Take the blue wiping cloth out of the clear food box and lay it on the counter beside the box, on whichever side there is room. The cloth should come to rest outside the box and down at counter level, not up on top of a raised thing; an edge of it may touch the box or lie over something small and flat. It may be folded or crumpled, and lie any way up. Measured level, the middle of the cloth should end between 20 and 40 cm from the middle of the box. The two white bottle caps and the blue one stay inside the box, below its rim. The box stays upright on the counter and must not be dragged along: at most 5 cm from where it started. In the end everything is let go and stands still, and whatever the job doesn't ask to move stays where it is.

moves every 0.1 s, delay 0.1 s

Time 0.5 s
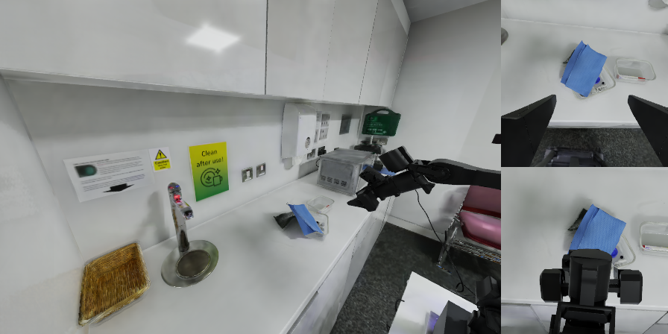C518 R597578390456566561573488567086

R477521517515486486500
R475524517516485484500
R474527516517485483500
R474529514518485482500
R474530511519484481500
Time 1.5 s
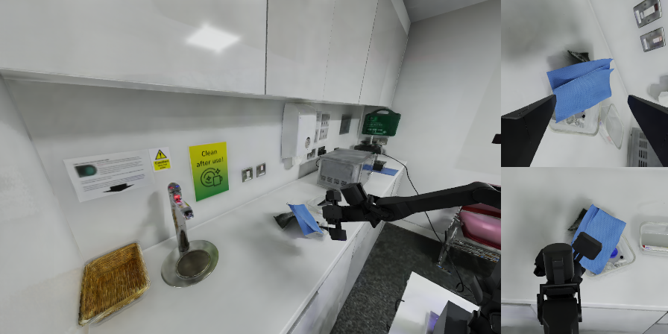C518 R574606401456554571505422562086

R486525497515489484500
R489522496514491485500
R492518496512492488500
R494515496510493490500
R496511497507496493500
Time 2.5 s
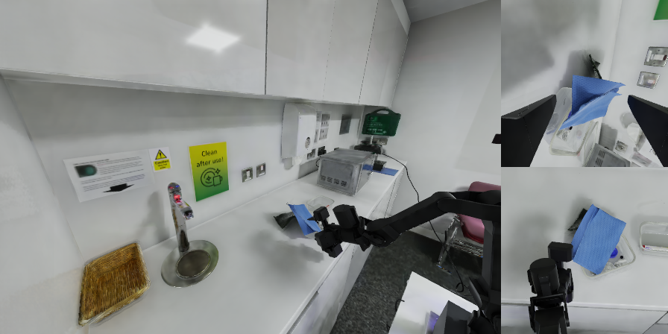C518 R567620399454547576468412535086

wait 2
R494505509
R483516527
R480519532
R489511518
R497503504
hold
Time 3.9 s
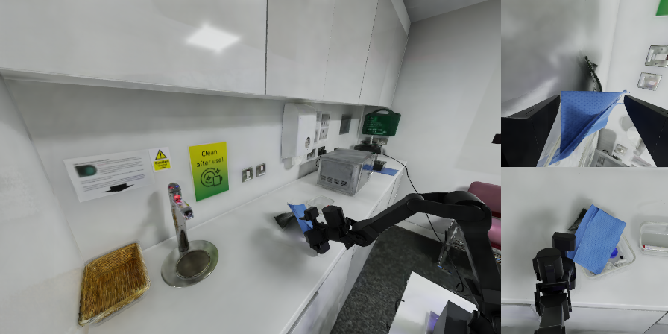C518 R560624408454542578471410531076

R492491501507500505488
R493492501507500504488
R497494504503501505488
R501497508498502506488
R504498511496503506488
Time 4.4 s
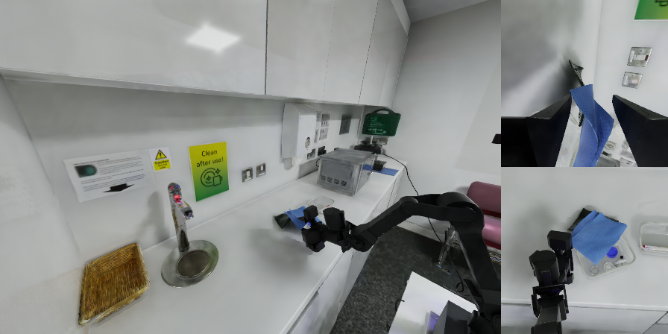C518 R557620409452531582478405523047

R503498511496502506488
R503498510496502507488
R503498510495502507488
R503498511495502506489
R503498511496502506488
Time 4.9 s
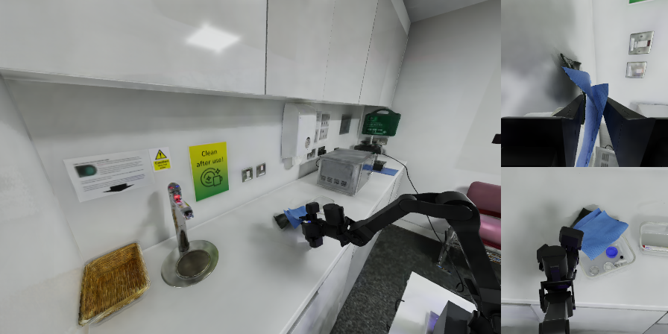C518 R559619415452531582491405531019

R501494506498501504490
R500491501499500501495
R499488500500500500495
R499487500
R500488500
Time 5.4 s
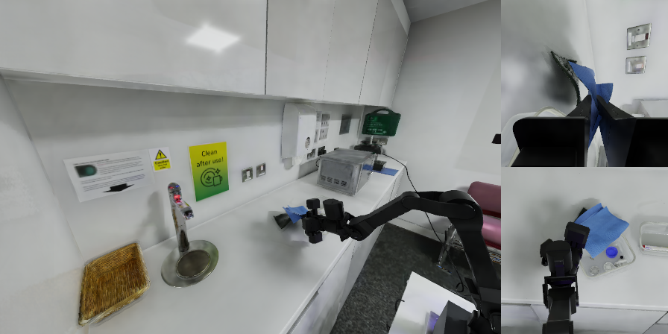C518 R560616417452532582495406534003

R500486500
R500486500500500500504
R500487500
R500488500
R500487500
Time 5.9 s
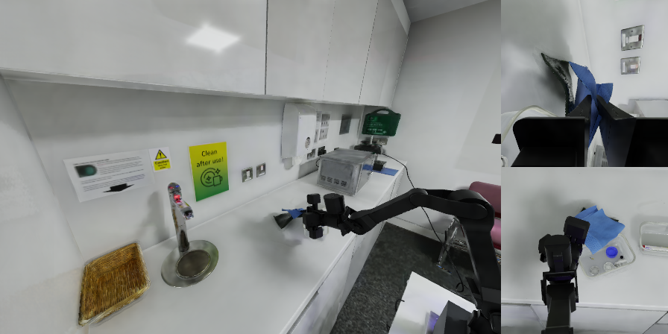C518 R559610417452532582495406534003

R500491500
R500496500
hold
hold
R499492500500499501500
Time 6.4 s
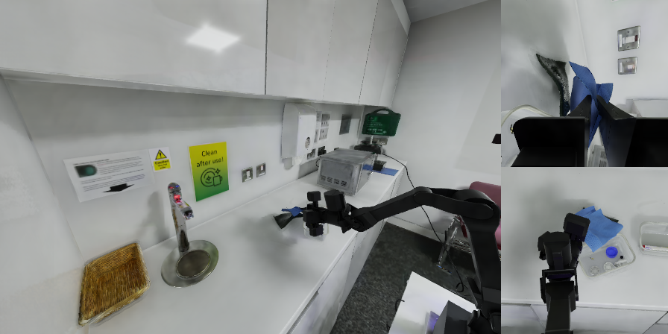C518 R559607417452532582495406534003

R497473499499497503500
R498449496498495505500
R501432491498493506500
R506429486498493506500
R508438485497494505500
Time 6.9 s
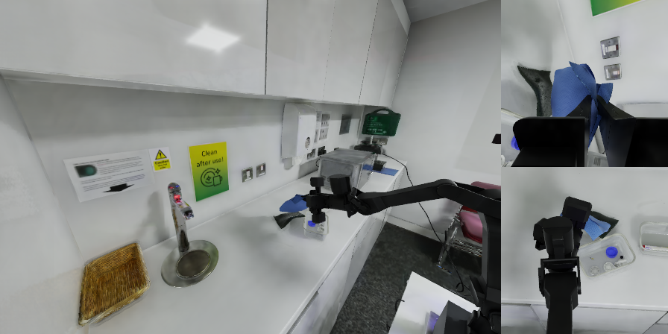C518 R559587415444530577499407536003

R507460488498496503500
R503483494
R501498499
hold
hold
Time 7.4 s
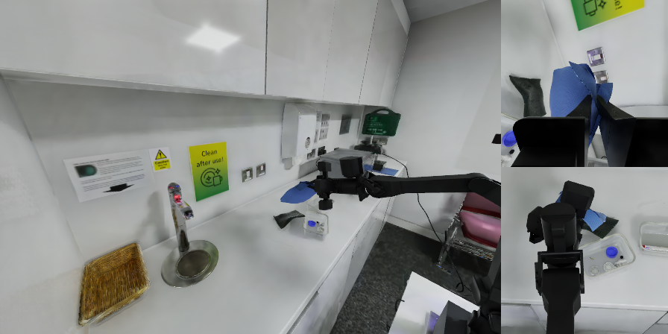C518 R560572411440530574501407538003

hold
R492508495499498498500
R470527482499495495500
R444551461498490490500
R427575438498486486500
R425587420500484483500
R435590408502483482500
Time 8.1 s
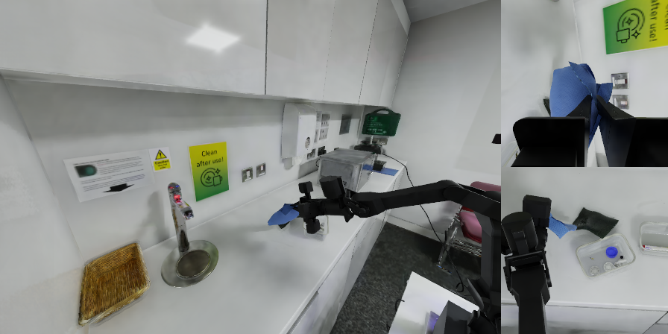C518 R538595393434541563481410539003

R451583407503484484500
R469568422504487487500
R484542450503491492500
R495516480502496497500
R499502498
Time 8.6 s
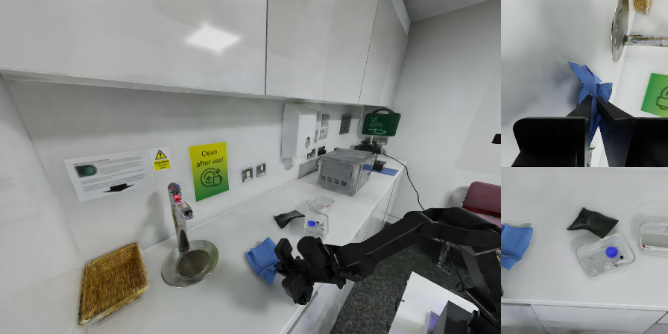C518 R520627357432553550454416527003

hold
hold
hold
hold
R502498499500501500540
R504497496500500500540
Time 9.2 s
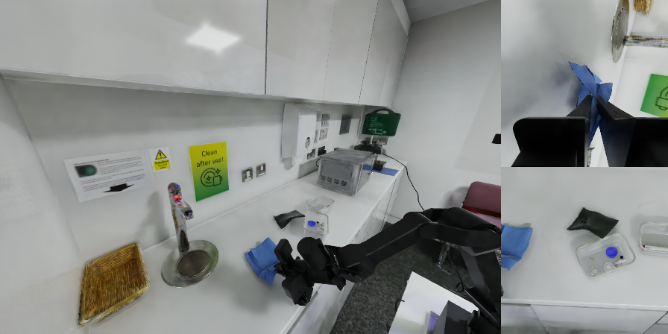C518 R520627357432553550454415526008

R508495495500500500540
R509494495499500500540
R509493494499500500534
R508493493500500500520
R508493492
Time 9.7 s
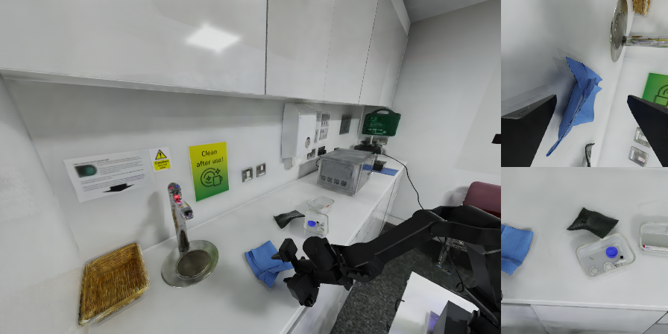C518 R523625354432553550453416527085

R507492493
R506492492
R506493493
R506493492
R506492492
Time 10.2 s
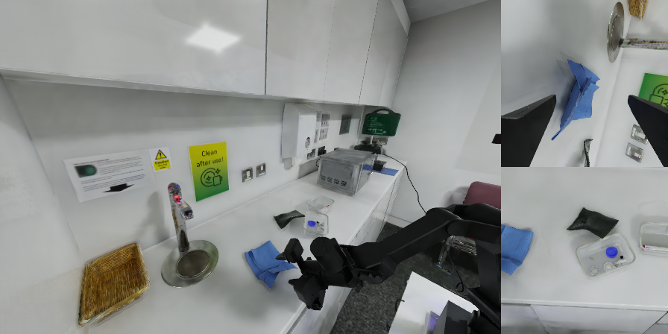C518 R526621350432553550453415526086

R506493491499499500500
R505493492
R503496495
R501498498
hold
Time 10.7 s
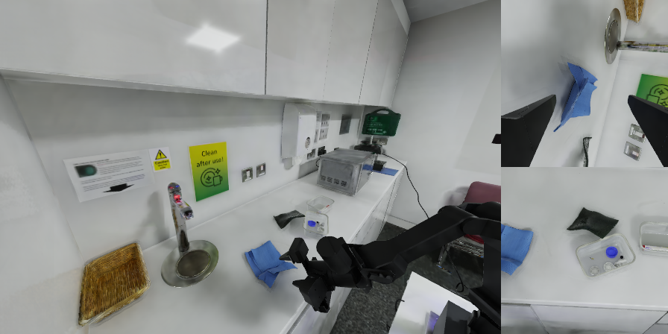C518 R528618347431553549453416526086

hold
hold
hold
hold
hold
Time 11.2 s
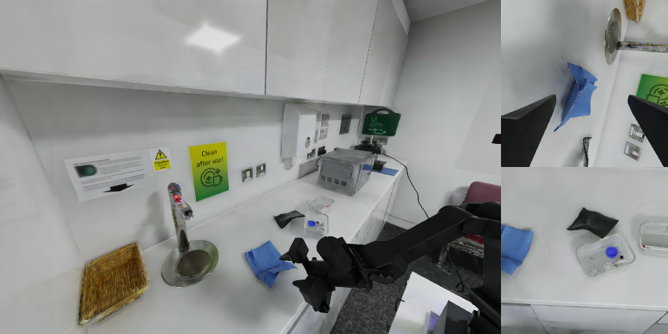C518 R528618347431553549453416526086

hold
hold
hold
hold
hold
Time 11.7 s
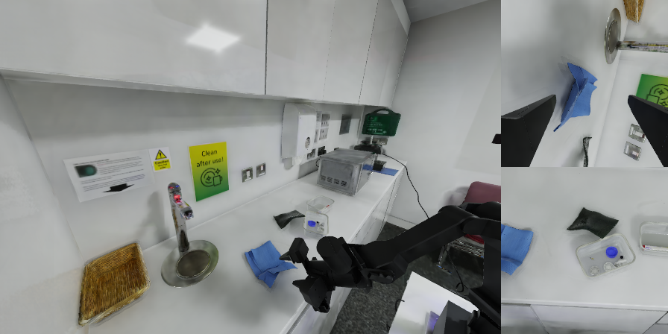C518 R528617347431553549453416527086

hold
hold
hold
hold
hold
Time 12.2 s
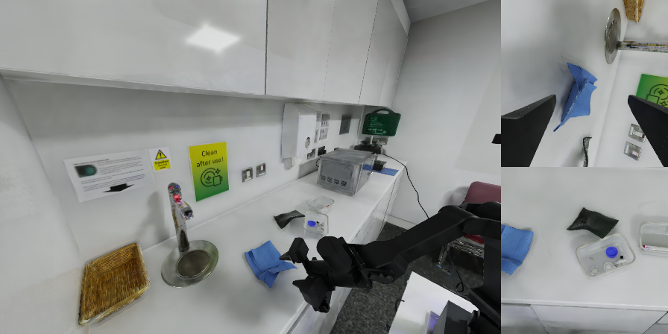C518 R528617347431553549453416527086

done
